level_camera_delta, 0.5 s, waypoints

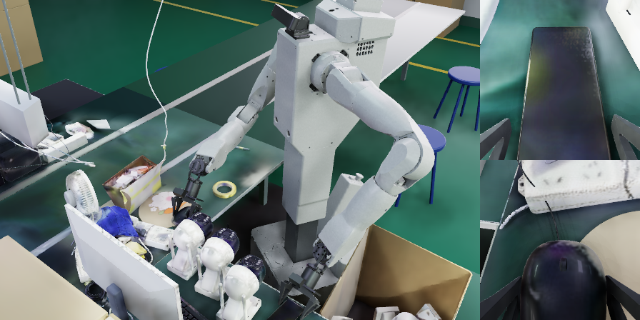R -232 1272 1457, -34 72 -60, -87 1 50, 70. L 167 1285 1017, -54 60 -59, -74 1 67, 86. Camera 1298, 0 56 83, 100 0 0

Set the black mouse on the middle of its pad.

R447489540498511501459 L506494506501500499504
